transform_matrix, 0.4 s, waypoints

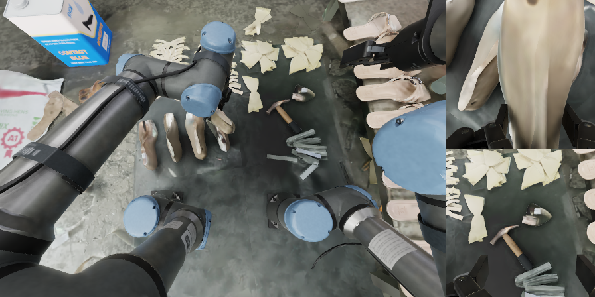R 379 -317 410, 46 -2 -89, -4 -100 0, 88. L 366 46 161, -9 10 -99, 71 -69 -13, 57. Camera 88 -3 751, 23 2 -97, 2 -100 -2
right matrix: 0.887 -0.036 0.461 0.379 -0.031 -0.999 -0.019 -0.317 0.461 0.003 -0.887 0.410; gripper: 0.088
left matrix: 0.695 0.713 -0.092 0.366 0.719 -0.688 0.097 0.046 0.006 -0.134 -0.991 0.161; gripper: 0.057

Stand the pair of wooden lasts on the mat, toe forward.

left matrix: 0.935 0.350 -0.047 0.321 0.353 -0.927 0.127 -0.071 0.001 -0.136 -0.991 0.131; gripper: 0.016
